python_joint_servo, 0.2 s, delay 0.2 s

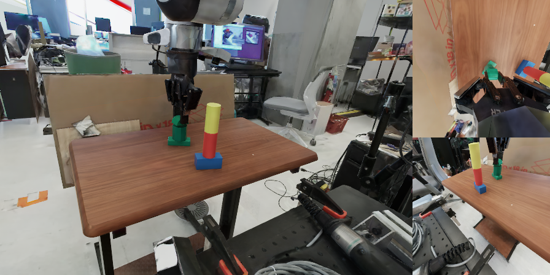R joints -12 33 20 -107 -17 137 -79, 631 73 79, -1 -1 -100, -99 -11 1, 29. Camera 116 310 274, 78 -49 -40, -50 -86 9
arm.servo_j([-0.206, 0.569, 0.341, -1.875, -0.289, 2.395, -1.379])
arm.gripper.move(0.029)

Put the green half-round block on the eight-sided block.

arm.servo_j([-0.206, 0.564, 0.336, -1.892, -0.283, 2.421, -1.400])
arm.gripper.move(0.000)
